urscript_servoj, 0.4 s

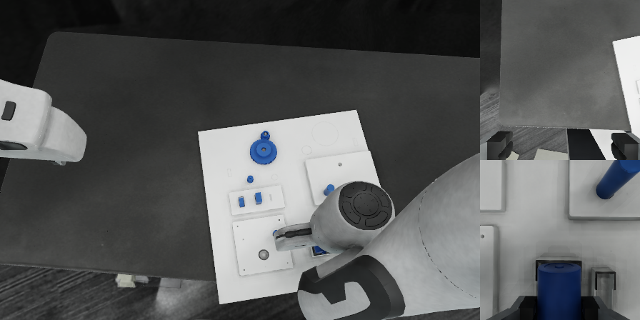R joints 26 13 -2 -170 -4 183 63, 274 -121 42, 0 0 -100, 19 -98 0, 32. L joints 6 -37 9 -156 7 121 57, 329 344 325, 1 1 -100, -3 -100 -1, 78. Camera 150 41 807, 35 1 -94, 3 -100 0
servoj([0.4466, 0.2320, -0.0281, -2.9645, -0.0777, 3.1965, 1.0950]) # right
rq_move(150) # right
servoj([0.1123, -0.6448, 0.1517, -2.7314, 0.1162, 2.1050, 1.0004]) # left
rq_move(0) # left

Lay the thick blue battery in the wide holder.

servoj([0.4530, 0.2743, -0.0323, -2.9512, -0.0774, 3.2261, 1.0965]) # right
rq_move(255) # right
